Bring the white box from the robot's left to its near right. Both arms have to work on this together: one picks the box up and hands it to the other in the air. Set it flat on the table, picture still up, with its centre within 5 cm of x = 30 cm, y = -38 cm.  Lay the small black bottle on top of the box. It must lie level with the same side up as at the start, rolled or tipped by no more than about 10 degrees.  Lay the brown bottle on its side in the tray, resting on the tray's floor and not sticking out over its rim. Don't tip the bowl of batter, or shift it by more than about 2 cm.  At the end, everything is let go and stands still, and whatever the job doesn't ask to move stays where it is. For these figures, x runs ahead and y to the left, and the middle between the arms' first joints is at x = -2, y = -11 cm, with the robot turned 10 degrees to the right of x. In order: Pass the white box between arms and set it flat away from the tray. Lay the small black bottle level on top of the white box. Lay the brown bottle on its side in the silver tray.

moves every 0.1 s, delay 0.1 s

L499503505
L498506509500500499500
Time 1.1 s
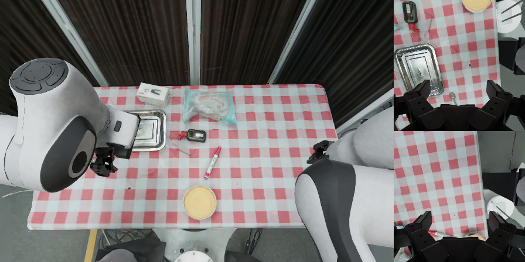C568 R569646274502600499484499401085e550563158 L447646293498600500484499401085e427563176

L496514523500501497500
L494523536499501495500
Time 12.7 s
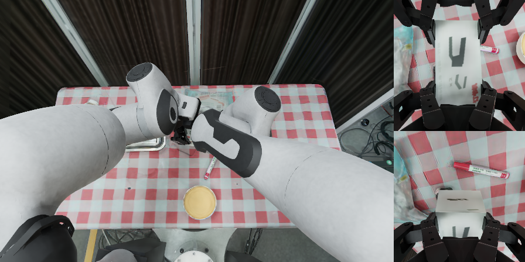C568 R509690320467594509477501403057e549561225 L493690323533594491474500403056e444560240

R497501497499499500460 L501498499
R497501497 L502498499
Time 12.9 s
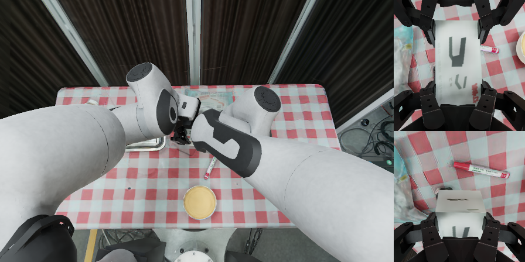C568 R509690320467594509477501403057e549561225 L493690323533594491474500403056e444560240

R497500497 L502498499500501500529
R498500497 L502498499500501500529
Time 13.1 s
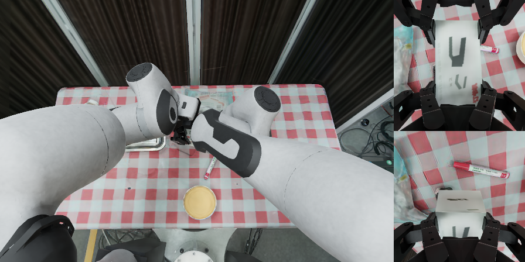C568 R509690320467594509477501403057e549561225 L493690323533594491474500403056e444560240

R498500497 L502497499500501500529
R498499497 L501497499500501500523
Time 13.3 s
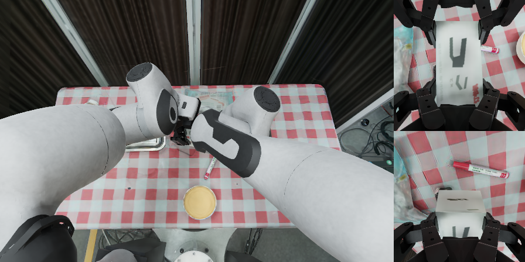C568 R508690320467594508477500403057e549561225 L494690324533594491474500403075e444560240

R501497499 L494495499500500500510
R504495501 L487494500
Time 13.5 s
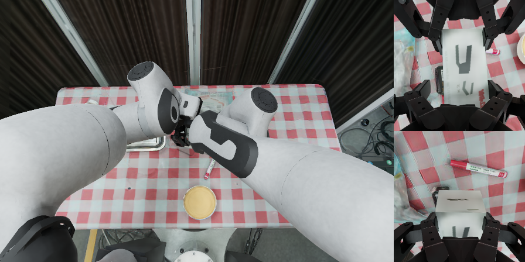C568 R507691319467594507478500402057e549561225 L494689324533594491474500404085e444560240

R510495500 L473484504
R515495498 L459475507
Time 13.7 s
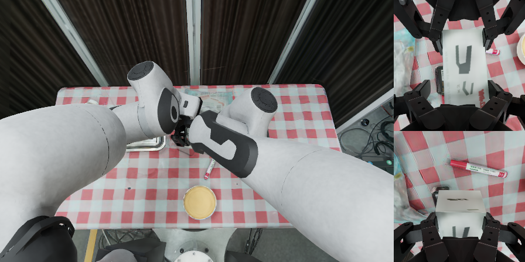C568 R508691319467594507478500402057e549561225 L494689324533594491474500404085e444560240

R530495492 L435476513500491503500
R543496486 L416480517501484505500
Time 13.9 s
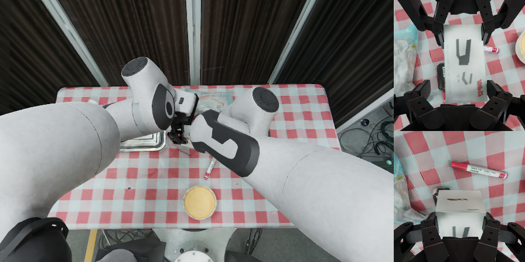C568 R509691319467594507477500403057e549561225 L490686326534593491475500403085e442559239

R561497473500499500490 L403492519500475508500
R573497463 L398503515499469510500
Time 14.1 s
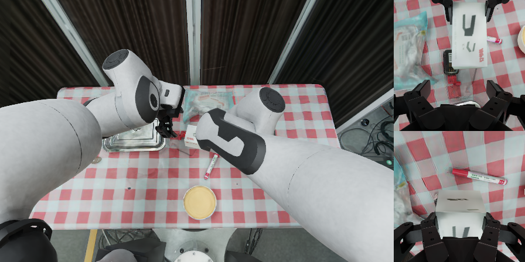C568 R514692319467594507478499402057e550561225 L479682331534594496482502402085e439558237

R579498453500498501490 L400513512497465511500
R579498447 L403518512497463512500
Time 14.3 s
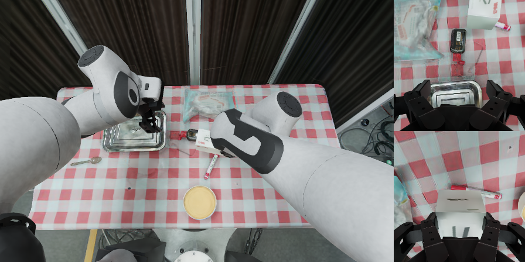C568 R528694313467594505479498402057e553559221 L460682336530595501502501400085e436558236

R577501444501498501490 L406522513497461512500
R574504444501498501490 L407526516496460512500
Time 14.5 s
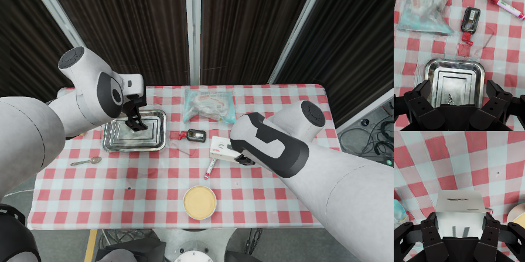C568 R540695306466594504480497402057e555558217 L446683338525597506521500402085e434558237

R570509444501498501490 L407531519495460511500
R568514445500497501490 L406535521494459511500
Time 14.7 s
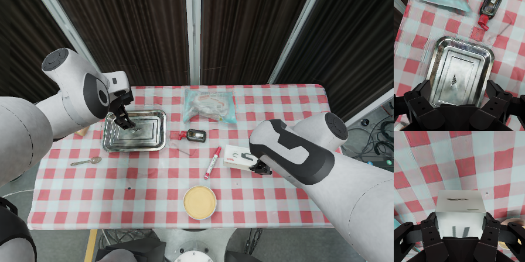C568 R549696300466594504481497402057e557557215 L437684340521597508536500407085e433558238

R559520452 L405537524492459511500
R551525458 L404538527491458511500
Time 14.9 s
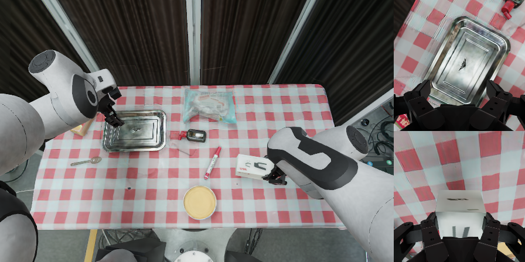C568 R562700291465594503483497402057e560557213 L420688343515598510558499419085e431560243

R533524470 L407539528491459510500
R520524482 L409539528490460509500
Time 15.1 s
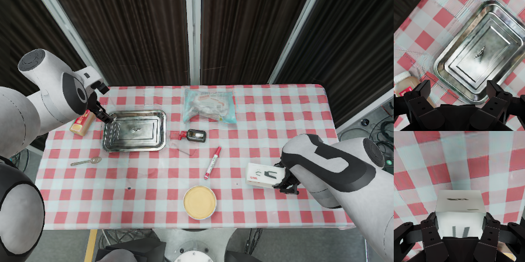C568 R567702287465594503483497401057e561557213 L410691346511599509570499429085e430562248

R509522491 L420536523490465508500
R505521497 L430533519490470507500
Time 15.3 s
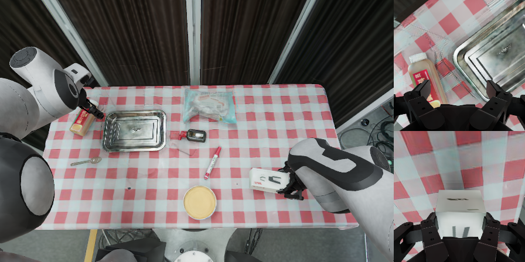C568 R570706284464593503483497401057e562557215 L395696351505600507585499448085e429567256

R503520499 L448527514492478505500
R502518500 L462521509493484504500
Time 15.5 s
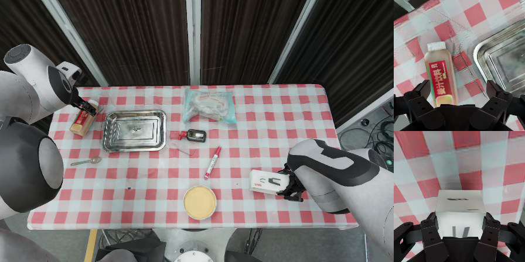C568 R570708283464593503483496401057e563558217 L389698353503600505590499456085e428570261

R501515502 L476516504495489503500
R501513503 L485511500496493502500
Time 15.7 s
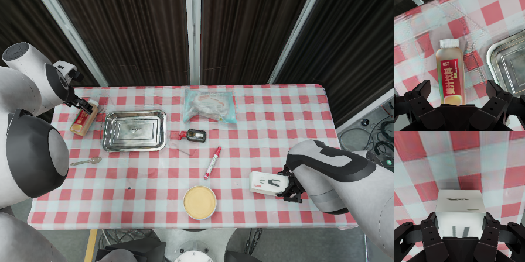C568 R570710282464593502483496401057e563558219 L384701355502600503593499463085e427573264

R501510504 L490509497497495502500
R501509504 L492508495497496502500
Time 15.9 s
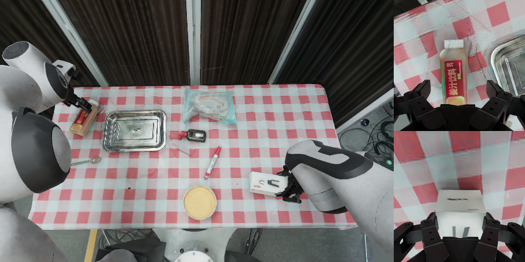C568 R570712282464593502483496401057e563559220 L383701356501600502593500464085e427574266

R502506503 L492508494497496502500
R502505503 L492508494497497502500
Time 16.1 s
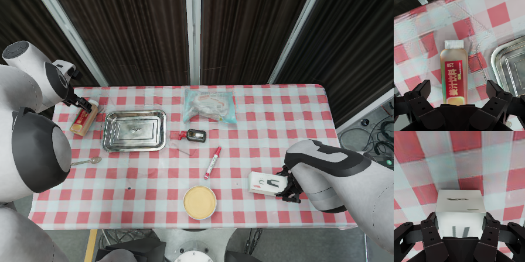C568 R570713283464593502483496401057e563559222 L383701356501600502594499465085e427574266

R501504502 L492508495497498502500
R501503502 L493506496498499502500
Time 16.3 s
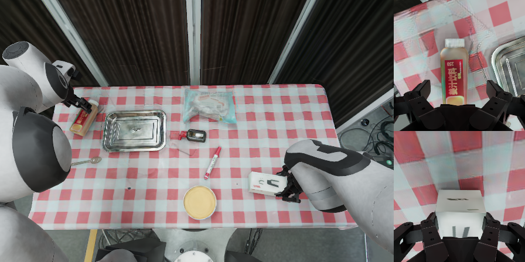C568 R570713283464593502483496401057e563560222 L382702355501600501594499467085e427575266

R501503502 L495504498
R501503502 L497501500
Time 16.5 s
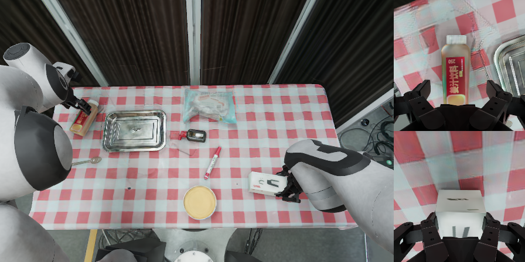C568 R570713283464593502483496401057e563560222 L381703354500600500595500467085e427575267

R501503501 L499499501
R501502500 L500498502
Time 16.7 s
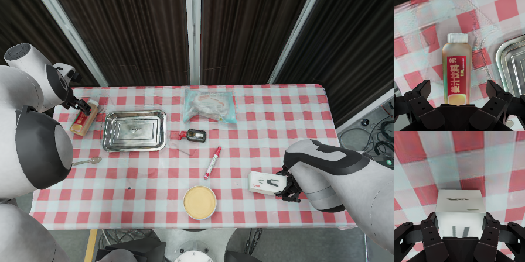C568 R570713283465594503483497401057e563560222 L381703354500600500595500467085e427575267

hold
hold
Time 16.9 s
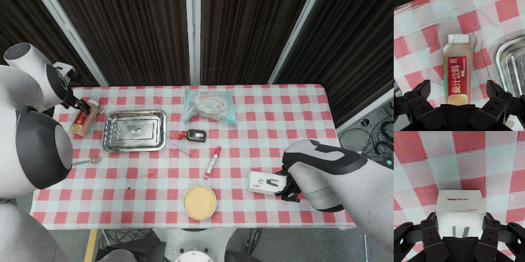C568 R570713283465594503484497401057e563560223 L381703355500600500595500467085e427575267

hold
hold
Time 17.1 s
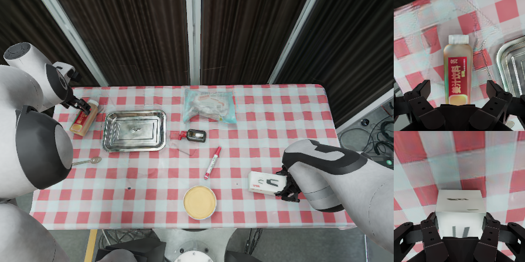C568 R570713283465594503484497401057e563560223 L381703355500600500595500467085e427575267

hold
hold
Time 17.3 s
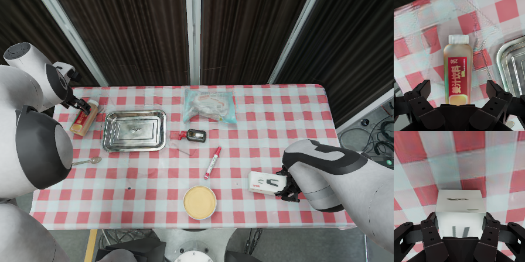C568 R570713283465594503484497401057e563560223 L381703355500600500595500467085e427575267

hold
R501500500500499500528
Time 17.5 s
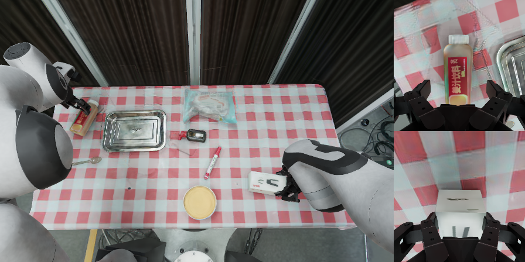C568 R570713283465594503484497401057e563560223 L381703355500600500595500467085e427575267

R501500500500499500528
R501500500500499500528
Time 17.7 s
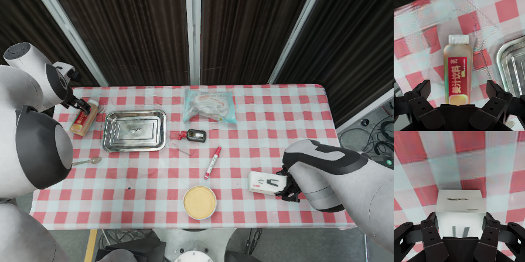C568 R570713283465594503484497401060e563560223 L381703355500600500595500467085e427575267

R501500500500500500522
R502494500500500500509
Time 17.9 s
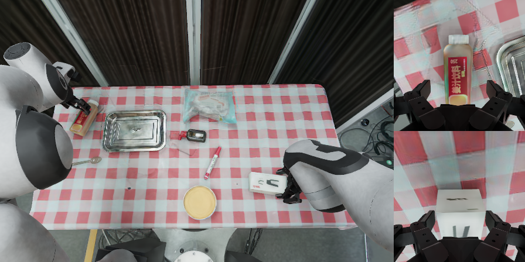C568 R571713283465594503484498401084e563560223 L381703355500600500595500467085e427575267

R503489500
R509471499
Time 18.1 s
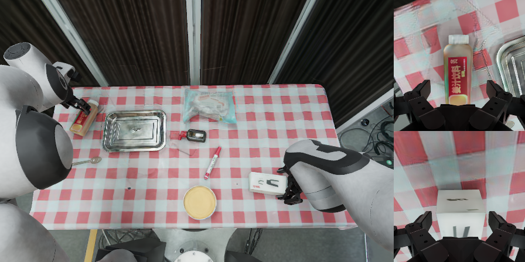C568 R571713284465594504484498401084e563560222 L381703355500600500595500467085e427575267

R515454497
R508447501499500500500
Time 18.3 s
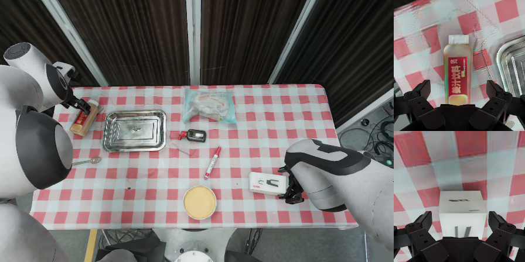C568 R573711284466594502485497401084e564559220 L381703355500600500594500467085e427575267

R498445505500501499500
R470456517500501496500
